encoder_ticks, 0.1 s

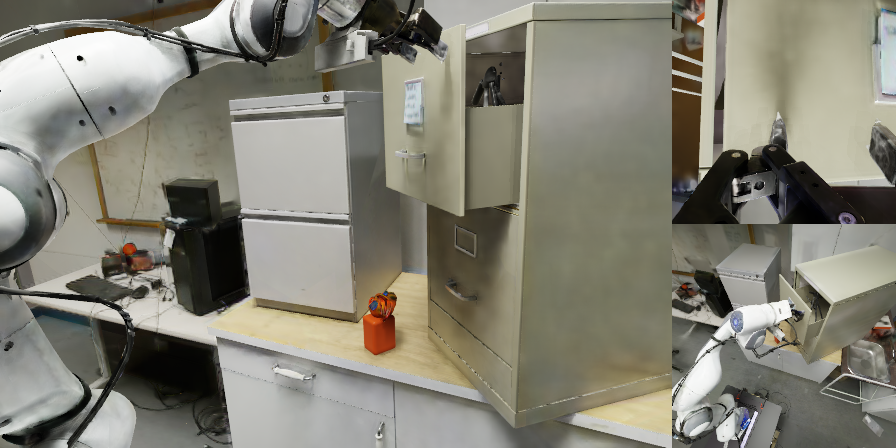R joints -53 -16 23 -85 11 134 -5, 569 -249 714, 82 -37 -43, 41 91 1, 60. Camera -177 -528 627, 81 53 -25, 53 -84 -6
1445,1862,2313,1080,2174,3577,1995,60

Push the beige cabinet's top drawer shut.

1439,1990,2344,1180,2120,3627,1992,60
